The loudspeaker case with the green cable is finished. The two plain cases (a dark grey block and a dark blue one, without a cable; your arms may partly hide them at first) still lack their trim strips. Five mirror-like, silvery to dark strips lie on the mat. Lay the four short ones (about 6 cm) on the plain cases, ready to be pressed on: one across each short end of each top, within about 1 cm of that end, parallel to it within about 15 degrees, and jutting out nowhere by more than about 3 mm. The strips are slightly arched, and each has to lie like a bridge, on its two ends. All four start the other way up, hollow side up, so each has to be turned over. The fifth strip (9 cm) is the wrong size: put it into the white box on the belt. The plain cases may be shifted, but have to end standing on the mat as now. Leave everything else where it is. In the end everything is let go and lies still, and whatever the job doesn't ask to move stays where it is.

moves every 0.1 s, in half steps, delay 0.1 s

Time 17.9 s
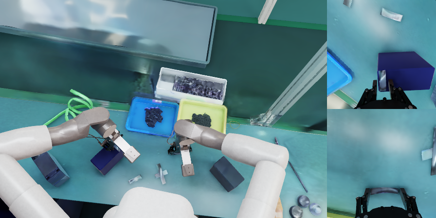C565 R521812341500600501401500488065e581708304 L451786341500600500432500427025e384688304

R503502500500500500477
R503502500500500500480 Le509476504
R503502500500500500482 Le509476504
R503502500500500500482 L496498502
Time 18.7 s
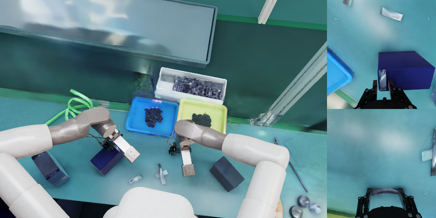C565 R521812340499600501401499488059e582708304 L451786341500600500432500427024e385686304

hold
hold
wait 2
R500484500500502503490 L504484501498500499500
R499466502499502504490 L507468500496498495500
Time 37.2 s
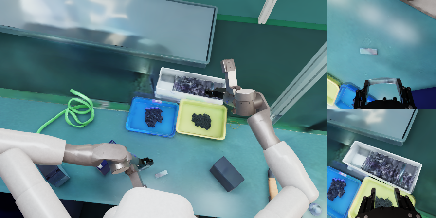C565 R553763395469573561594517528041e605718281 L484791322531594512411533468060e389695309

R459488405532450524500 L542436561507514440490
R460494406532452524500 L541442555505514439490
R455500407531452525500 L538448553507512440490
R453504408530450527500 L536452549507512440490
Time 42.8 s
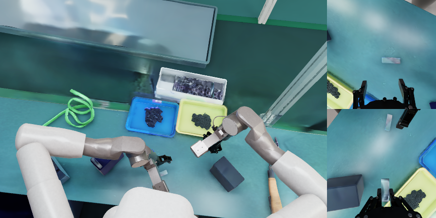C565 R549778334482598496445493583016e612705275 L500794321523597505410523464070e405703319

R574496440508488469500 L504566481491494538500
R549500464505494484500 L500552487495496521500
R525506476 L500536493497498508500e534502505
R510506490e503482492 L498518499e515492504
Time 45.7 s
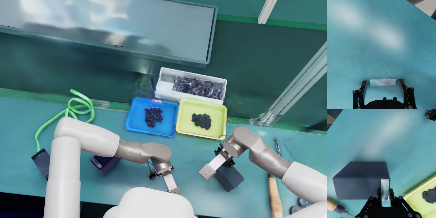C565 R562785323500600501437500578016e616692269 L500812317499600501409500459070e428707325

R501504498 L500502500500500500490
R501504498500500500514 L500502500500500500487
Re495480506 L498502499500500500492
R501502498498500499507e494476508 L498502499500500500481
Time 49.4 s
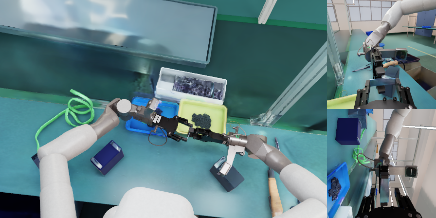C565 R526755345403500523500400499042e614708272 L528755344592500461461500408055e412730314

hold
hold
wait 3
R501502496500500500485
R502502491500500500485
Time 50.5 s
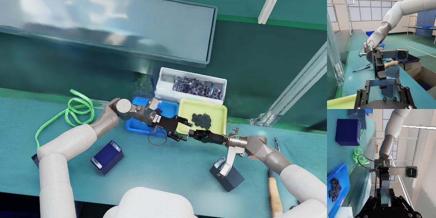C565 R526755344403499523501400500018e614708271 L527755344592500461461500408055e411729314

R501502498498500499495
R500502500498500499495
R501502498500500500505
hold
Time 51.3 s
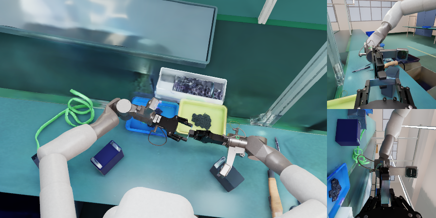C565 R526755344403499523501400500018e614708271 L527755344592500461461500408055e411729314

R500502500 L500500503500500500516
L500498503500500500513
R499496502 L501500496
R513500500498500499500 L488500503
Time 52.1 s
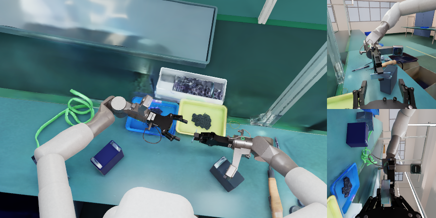C565 R535761341404517522486402514018e617705266 L517754348591500460460500409070e409728314

R565520476466500455500 L432484534
R561516471469500455500 L455486524
R558514468470502453500 L470492517
R556512464471504451500 L487498508
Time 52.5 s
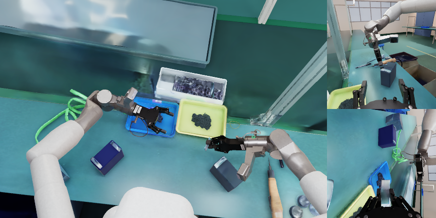C565 R547767335414549515458416536018e620698259 L508751353592500461461500408070e405726313

R554512460471506449500 L493502502
R555512459474510448500 L497504500
R553510455475510449500e507504463 Le501488506
R552510449477514451500e508522459
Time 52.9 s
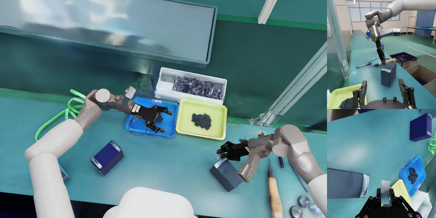C565 R559772326440580504435448555018e621691253 L507751353592500461461500408070e405725314

R548510441477518453500 L497504500
R548514431477522453500
R550512430481522456500
R542512434483518465500
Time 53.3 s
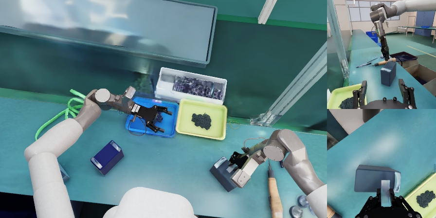C565 R571776313472596495432484571018e622694246 L507751353592501461461501408070e404724314

R531514441487516473500
R517514463495508486500
R504514481
R502508494
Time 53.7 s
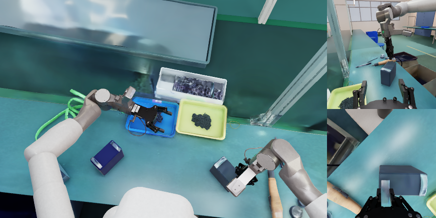C565 R577779303487599490437500578017e622696241 L507751353592500461461500408070e404723314

Le502490504
Le502490504
hold
hold
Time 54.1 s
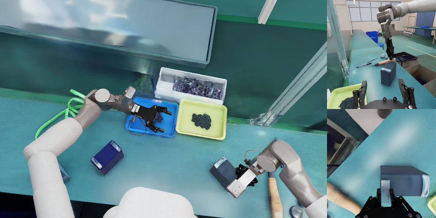C565 R578780303487599490437500578017e622696240 L507751353592500461461500408070e404722314

hold
hold
hold
hold
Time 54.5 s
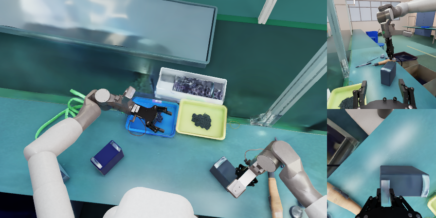C565 R578780303487599490437500578017e622697240 L507751353592500461461500408070e405722314

hold
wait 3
R497506500
R495512504500502500500
R496518502
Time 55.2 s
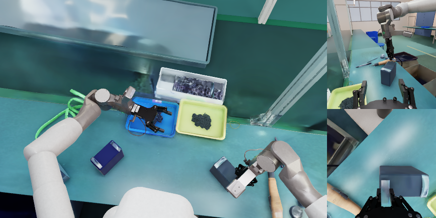C565 R577780303487599490437499578017e622696241 L507751353592500461461500408070e405722315

R500520500
R501518498
R501516498
R501510498
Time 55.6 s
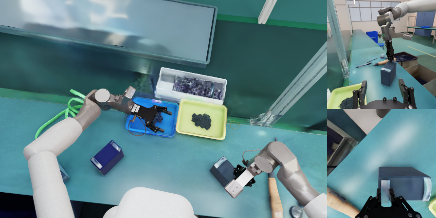C565 R576784304487599490437499578017e622696242 L507751353592500461461500408070e405722315

R501508498e500512500
R502504501498502499514e500512500
R501504496
R501502496499502502507
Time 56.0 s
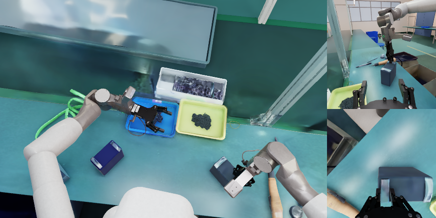C565 R577785304487599490438500578025e622697242 L507751353592500461461500408070e405722315

R500498500
hold
hold
hold
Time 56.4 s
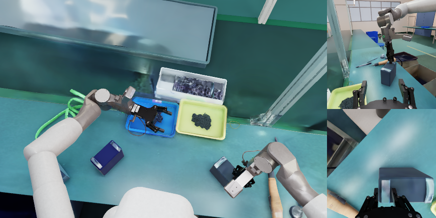C565 R577785303486599490438500579029e622697242 L507751353592500461461500408070e405722315

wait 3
R502484501500502500500
R503466502498506499500
R510446517501530498500
R515438534503552500500
R513454530503536500500
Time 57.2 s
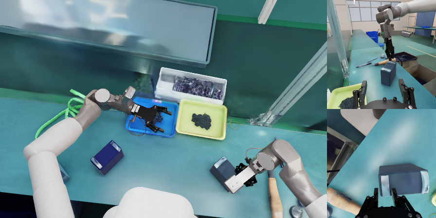C565 R577778304485598490450502587029e622696241 L507751353592500461461500408070e405722315

R509476522504514498500
R504494505
hold
hold
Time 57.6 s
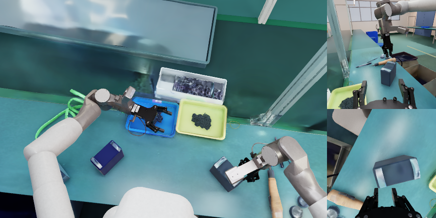C565 R579774307485599493460500592029e622694240 L507751353592500461461500408070e405722315

R505496506500508500500
R512490514500516500500
R515486516502520501500
R516488519502522501500
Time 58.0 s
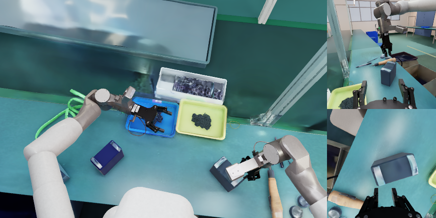C565 R580773309484599494467500594029e622694240 L507751353592500461461500408070e405722315

R509492512500512500500
R502496504
hold
hold
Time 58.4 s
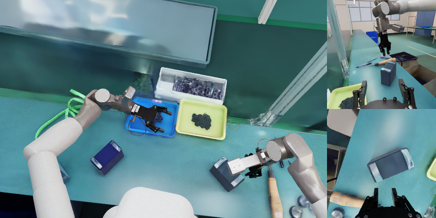C565 R582771311484599495474500597029e622693240 L507751353592500461461500408070e405722315

hold
hold
hold
hold
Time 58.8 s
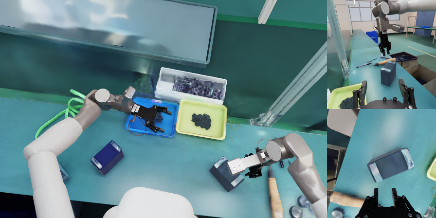C565 R582771311484599495474500596029e622693240 L507751353592500461461500408070e405722315

hold
hold
hold
hold
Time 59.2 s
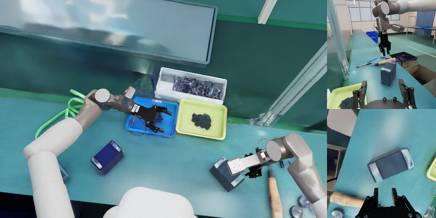C565 R582771311484599495474500596029e622693240 L507751353592500461461500408070e405722315

hold
hold
hold
hold
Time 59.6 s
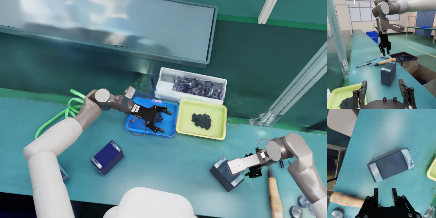C565 R582771311484599495474500596029e622693240 L507751353592500461461500408070e405722315

done
